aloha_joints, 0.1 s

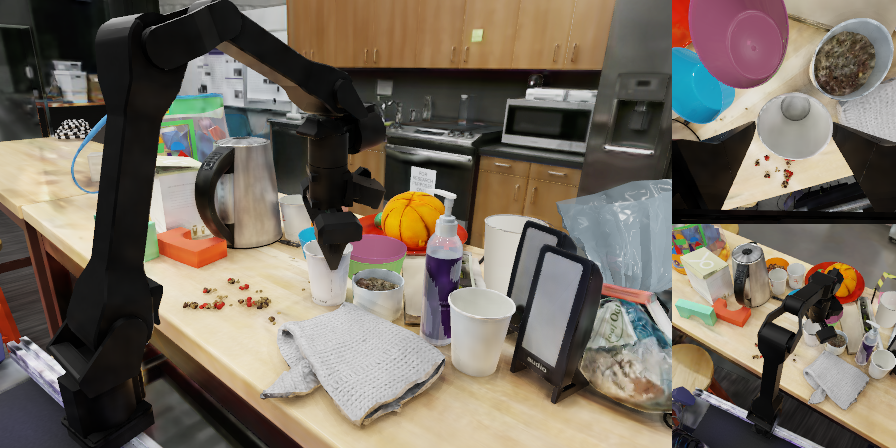R joints -6 106 81 -60 -6 37, 361 -23 90, 11 9 -99, -68 -72 -14, 86. Camera -166 -405 357, 78 54 -33, 57 -82 0
[-0.111, 1.846, 1.416, -1.045, -0.097, 0.654, 1.00]

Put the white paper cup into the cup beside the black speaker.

[-0.110, 1.846, 1.416, -1.045, -0.097, 0.654, 0.95]
